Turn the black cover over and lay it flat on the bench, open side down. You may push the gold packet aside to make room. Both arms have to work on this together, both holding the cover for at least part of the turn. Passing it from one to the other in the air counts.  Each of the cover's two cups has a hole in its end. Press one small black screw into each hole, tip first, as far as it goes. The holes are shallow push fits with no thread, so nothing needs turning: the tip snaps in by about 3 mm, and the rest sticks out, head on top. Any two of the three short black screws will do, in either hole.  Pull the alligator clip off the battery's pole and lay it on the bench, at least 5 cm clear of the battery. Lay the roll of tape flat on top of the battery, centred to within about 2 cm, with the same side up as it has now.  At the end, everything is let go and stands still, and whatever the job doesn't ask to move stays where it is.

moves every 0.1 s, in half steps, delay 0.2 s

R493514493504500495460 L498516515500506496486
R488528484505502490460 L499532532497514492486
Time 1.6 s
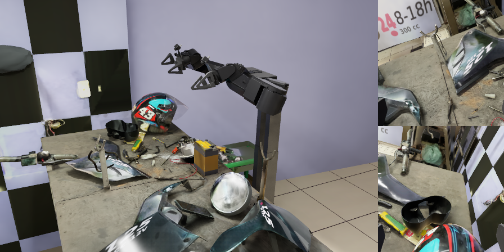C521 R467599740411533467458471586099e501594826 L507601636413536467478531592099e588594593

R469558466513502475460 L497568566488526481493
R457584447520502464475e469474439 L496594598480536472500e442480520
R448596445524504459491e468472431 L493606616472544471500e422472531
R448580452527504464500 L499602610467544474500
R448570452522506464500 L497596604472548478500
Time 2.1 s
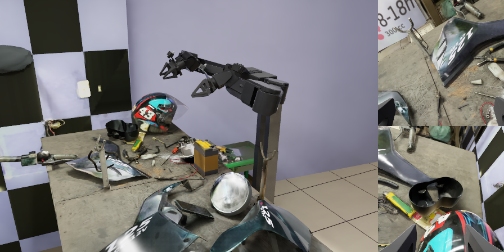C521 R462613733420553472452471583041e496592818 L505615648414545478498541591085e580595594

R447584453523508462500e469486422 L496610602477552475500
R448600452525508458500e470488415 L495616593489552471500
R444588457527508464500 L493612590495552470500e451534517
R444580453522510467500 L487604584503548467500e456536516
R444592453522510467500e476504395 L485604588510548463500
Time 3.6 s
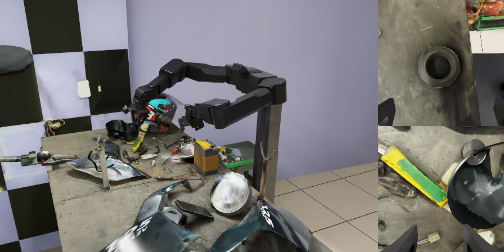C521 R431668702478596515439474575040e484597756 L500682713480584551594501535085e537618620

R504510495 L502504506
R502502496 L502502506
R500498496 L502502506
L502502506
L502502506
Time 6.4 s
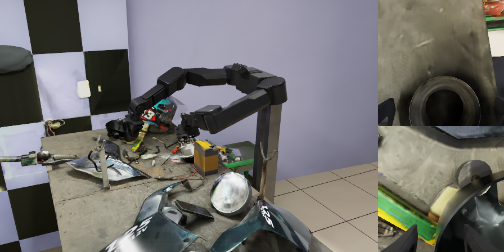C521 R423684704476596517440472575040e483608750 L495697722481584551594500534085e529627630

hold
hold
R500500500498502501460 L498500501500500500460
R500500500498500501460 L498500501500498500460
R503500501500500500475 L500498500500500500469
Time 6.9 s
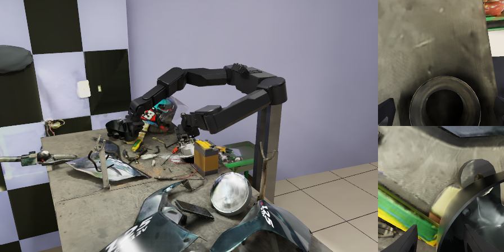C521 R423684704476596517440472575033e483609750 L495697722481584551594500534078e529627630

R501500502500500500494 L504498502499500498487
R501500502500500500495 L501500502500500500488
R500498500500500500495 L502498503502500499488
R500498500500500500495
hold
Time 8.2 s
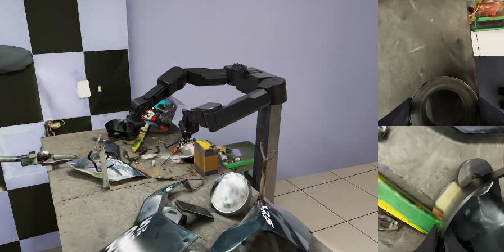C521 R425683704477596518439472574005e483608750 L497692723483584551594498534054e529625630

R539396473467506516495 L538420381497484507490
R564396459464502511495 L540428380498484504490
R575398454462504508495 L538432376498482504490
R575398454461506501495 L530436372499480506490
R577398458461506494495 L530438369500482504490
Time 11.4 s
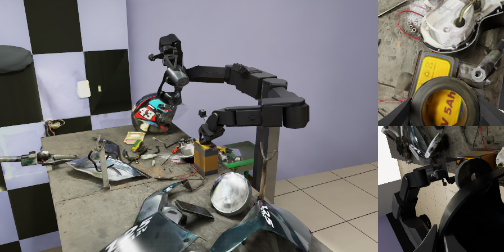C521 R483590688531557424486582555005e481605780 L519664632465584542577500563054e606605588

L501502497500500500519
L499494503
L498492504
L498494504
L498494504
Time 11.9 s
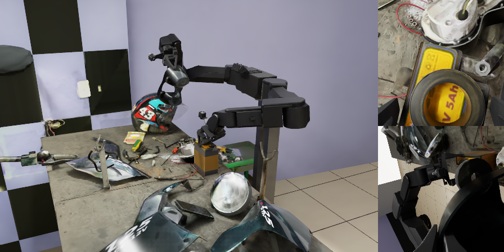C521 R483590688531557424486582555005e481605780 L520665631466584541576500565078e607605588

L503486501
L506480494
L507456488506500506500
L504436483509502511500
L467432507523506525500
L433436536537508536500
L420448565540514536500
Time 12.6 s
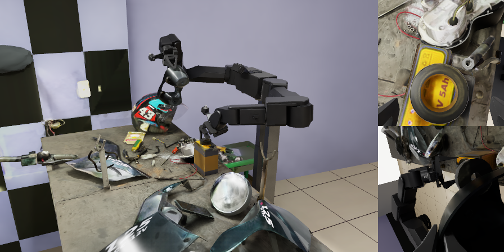C521 R483590688531557424486582555005e481605780 L522659630465582545578499562078e610605589

L416458591541522538500
L427456606540524541500
L438452604540520541500
L457450603542514540500
L467450609543512541500
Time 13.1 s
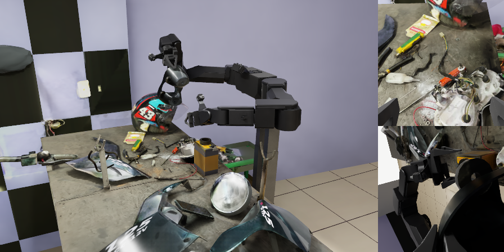C521 R483590688531557424486582555005e481605780 L504642648448538577584509553078e598609589

L489454614543512541500
L497454614545512540500
L501462602540510534500
L497470588533508526500
L497478566521506518500
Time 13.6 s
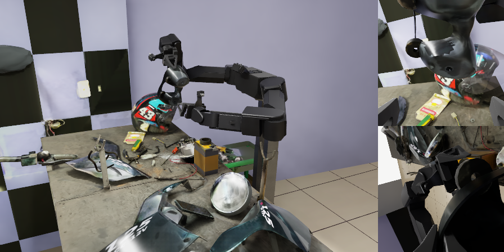C521 R483590688531557424486582555005e481605780 L495628668445485582579520557078e587620590

L496484550513506509500
L500490531505506504500
L502496522503506501500
L502498515
L502498515
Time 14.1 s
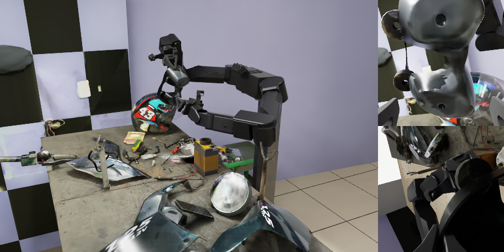C521 R483590688531557424486582555005e481605780 L493624677448468580578522559078e579626592

L502498515
L502498515
L501498513
L503500508
L502500503
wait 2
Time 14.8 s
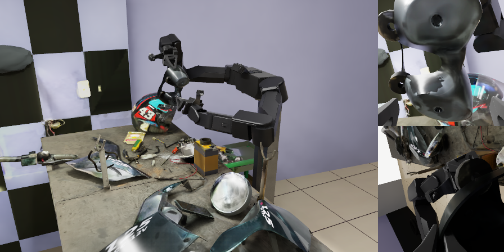C521 R483590688531557424486582555005e481605780 L494624679450468580579521558078e577627593

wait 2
L494494513497500499493
L490486525494500499493
L477468553494500502500
L465454572494500502500
L469454574497504502500
L476464563498504504500
L479478530
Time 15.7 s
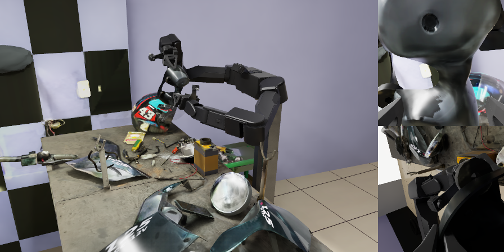C521 R483590688531557424486582555005e481605780 L488621690448473581579522557071e569626596

L483484518
L486490504
L490492499
L493494497
L493494497
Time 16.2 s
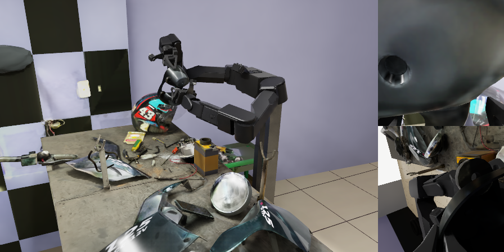C521 R483591688531557424487582556005e481605780 L486617697450472582580523556071e561626600

L493494497
L493494497
L493494497
L495498496
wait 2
L499500498500500500460
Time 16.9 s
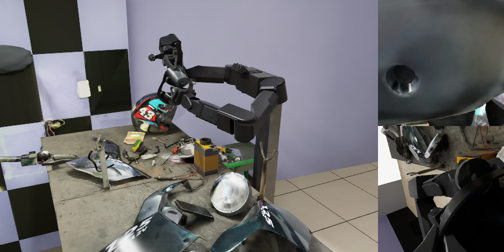C521 R483591688531557424486582556005e481605780 L485617697450473582579524556071e561625600

L499500498500500500460
L500500500500500500460
L500500500500500500460
L501500502500502500460
L501500502500500500460
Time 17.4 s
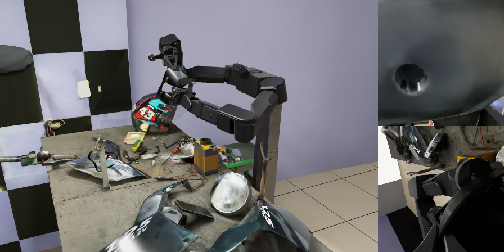C521 R483591688531557424486582556005e481605780 L484616697449472582579524557050e561625600

hold
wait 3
R500500500500500500526
R500500500500500500525
R500500500500500500520
hold
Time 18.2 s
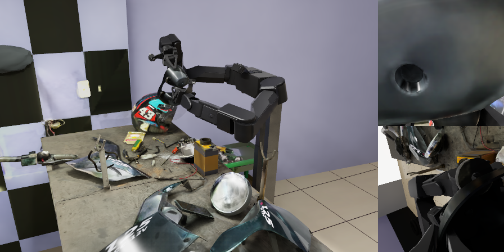C521 R483591688531557424486582556010e481605780 L484616697449473582579524557050e561625600

hold
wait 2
R497496507
R494490516
R485478533 L507520503492502498490
R473468548 L513542506483504496490
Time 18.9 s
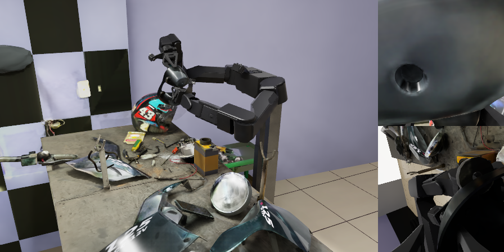C521 R483590688531557424486582555029e481605780 L484617697449473582579524557050e561625600

R463466550503506505500 L547556518458508494490
R465470541504506507500 L577566527436512489490
R460472519507510519500 L611572541426520488490
R449476506510512527500 L637586567425530483490
R444494493517510530500 L629592576429536481490
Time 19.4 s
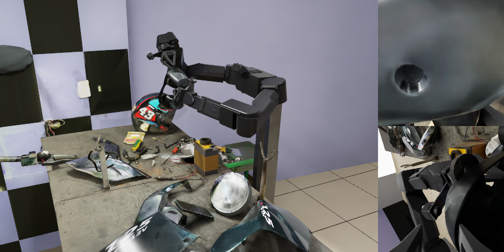C521 R480589696534561428484579559031e483599787 L487623696446501584579536550049e563617599

R437538483525510532500 L570550543435524491490
R430562476531508530500 L518550529436516489490
R437564469534502531500e515444464 L507570529434516483490
R442560473534496531500e519442462 L478576528435514480490
R439562487534492531500 L454574520435510480490
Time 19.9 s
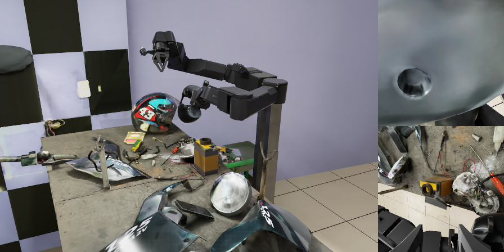C521 R466594692511578438465561571031e486588784 L510645710472562573593537503048e554601606

R438574492534490528500 L431574518435506480490
R445584492534488523500 L424574518435506480490
R452586492534486523500e510476456 L415572516437504483490
R454590494534486523500e511476455 L413570513440500484490
R453572504532492525500 L420560508451498486490
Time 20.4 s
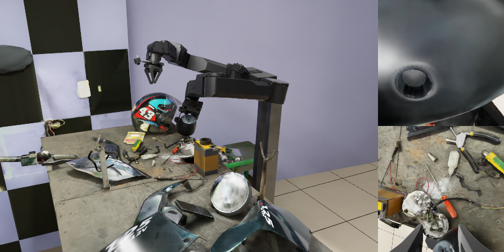C521 R455611686494592462442528577031e488581774 L503666716498596526596509475048e530589638

R461544499522494524500 L428552506461498491490
R472526501515496516500 L448544497477496498490e474560545
R479522504510498508500e512476478 L469544496490494499490e482570502
R483510506505502504500e515472486 L491542501505494497490
R483496514507506507500 L486532492
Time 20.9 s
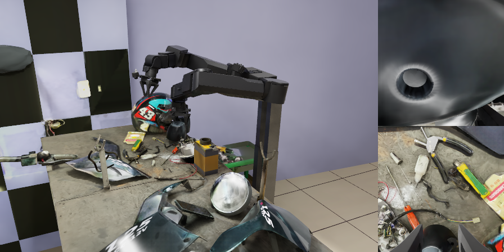C521 R448626684482596479432504573031e489579765 L491680719508599489595489472048e518594667

R488484508502504506500 L483522492
R492490505 L485522491
R492494505 L492520491e497532488
R492494505e513478494 L492512491e499528487
R493494504e513478494 L494510494
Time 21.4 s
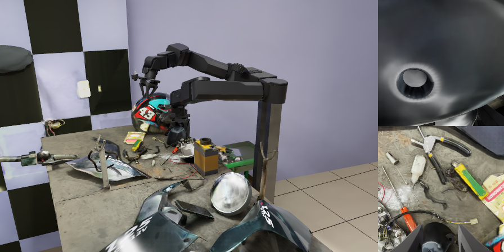C521 R447627684481596480432502573031e490576764 L491687720509599491596489473048e517602667

R494492506 L495508492
L494508490
R502504499 L494508490
R500504500 L494508490
R500504500 L495506489
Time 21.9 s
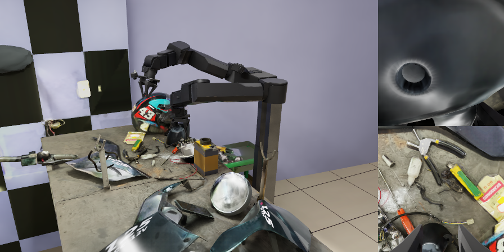C521 R446625685479596482433499574031e492573763 L490688720508599490595489472048e516604666

R498504501 L496506490
L496506490
L496506490
L496506490
L496506490
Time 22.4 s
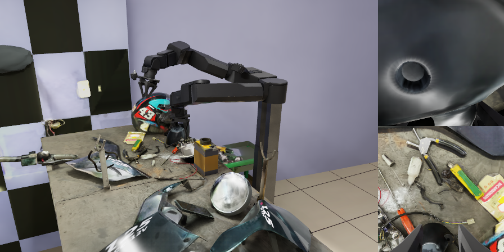C521 R446626685479596482433500575031e492573763 L490688720508599491595489472048e516605666

L496506490500498500522
L496506490500498500522
L496506490500498500520
L495500489
L494498490
L496498493
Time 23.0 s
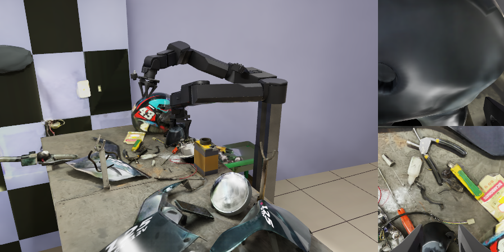C521 R446626685479596482433500574031e492573763 L490689720509599491595489472067e516606666

L497498495
L497484499
L496472500
L494442506
L491416508
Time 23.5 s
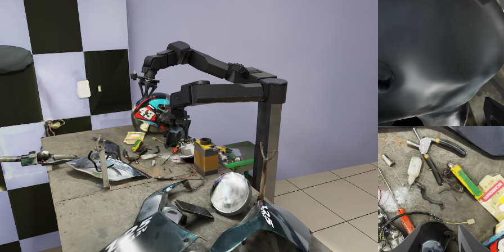C521 R446626685479596482433500574031e492573763 L490688719509599491596489473067e517604665

L504414483499502506500
L526424462498502508500
L560448419497504507500e542426414
L580464399498506508500e555430394
L590480381493506507500
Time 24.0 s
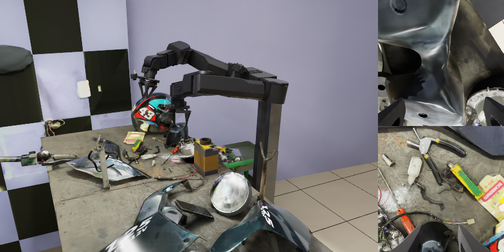C521 R446626685479596482433500574031e492573763 L489673715506599490597492476067e520593661

L598488383493506504500
L593490386490504504500
L593484389489502502500
L588478389486498504500
L589472391485494502500
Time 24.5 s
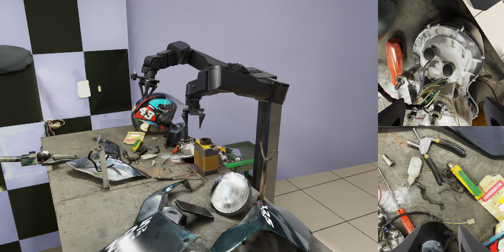C521 R446626685479596482433500574031e492573763 L508667684498599485597498476067e537581631

L577478408489496502500
L564488426492496503500
L543504456
L527514478
L511510495
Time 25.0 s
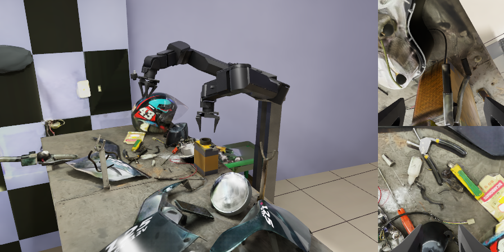C521 R446626685479596482433500574031e492573763 L524663659496597475599500483067e556577614

L510506501
L509504504
L508504505
L508504505
L508504505
L508504505
L504502502
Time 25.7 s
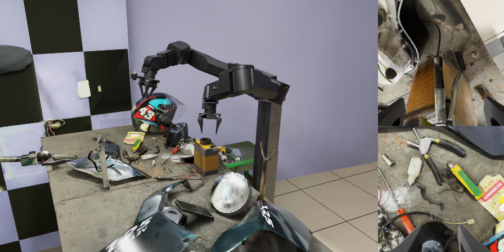C521 R446626685479596482433500574031e492573763 L526664657495596474599500483067e559577612

hold
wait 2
L502510499
L503520498
L507542493500502500500
L508558490
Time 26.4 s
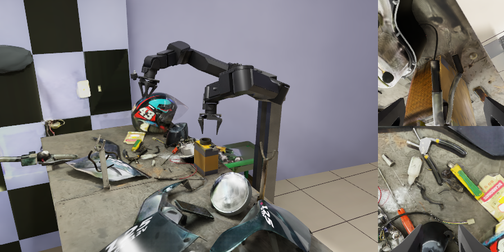C521 R446626685479596482433500574031e492573763 L526665657496597474598500482067e558579611

L510556489
L506546487e497552481
L497526488e503538482
L496518493
L488502493
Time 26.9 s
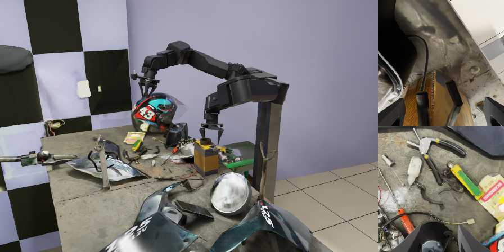C521 R446626685479596482433500574031e492573763 L529678656496597474598498480067e555588609

L490498495
L491496496
L491498496
L491498496
L493498497
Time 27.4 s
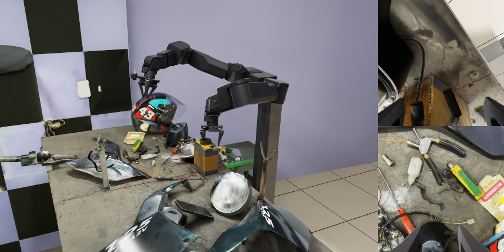C521 R446626685479596482433500574031e492573763 L529679655497597475598498481067e555591608

L496498498
hold
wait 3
L500500500500502500460
L500500500500502500460
L500500500500500500460
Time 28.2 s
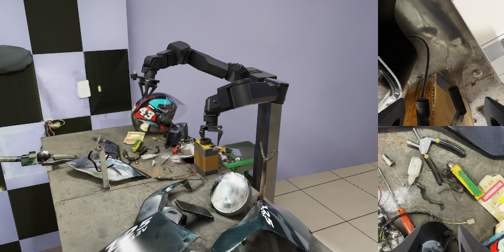C521 R446626685479596482433500574031e492573763 L528679655496597475598499481067e556591607

L500500500500500500462
L500500500500500500462
L500500500500500500462
hold
hold
